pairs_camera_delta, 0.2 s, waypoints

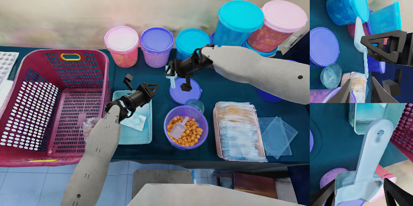R 79 -138 737, -56 18 81, -83 -6 -56, 61. L 2 -67 671, 67 -47 58, 42 -41 -81, 26. Base. Head 0 66. Camera 896, 0 -41 -91

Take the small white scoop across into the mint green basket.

R: position x=-8 y=-8 z=+1 rotation rx=+0.1 ry=+0.2 rz=+1.6 grip=-5 | L: position x=+0 y=+0 z=-1 grip=+1 | base forward=+0 left=+0 turn_left=+0.0 | head pan=+0.0 tilt=+0.1
